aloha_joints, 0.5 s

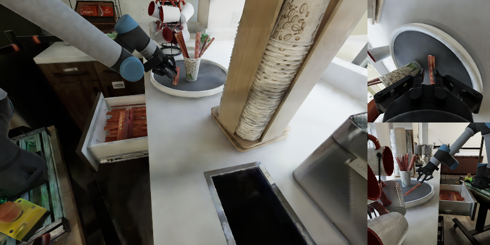R joints -184 -67 113 -175 -94 123, 681 64 69, 62 -12 -77, -58 59 -56, 24. Camera 271 -527 403, 47 56 -68, 78 -63 2
[-3.218, -1.161, 1.964, -3.056, -1.644, 2.153, 0.28]

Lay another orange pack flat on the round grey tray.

[-3.219, -1.186, 1.950, -3.019, -1.641, 2.155, 0.63]
